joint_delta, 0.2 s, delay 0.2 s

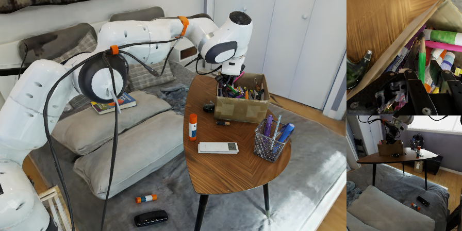R joints 9 45 -15 -59 34 119 84, 842 72 90, 32 31 -89, 95 -13 29, 23. Camera 131 -523 575, 47 66 -58, 81 -59 -2

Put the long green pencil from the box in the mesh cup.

R490503513496519506474499
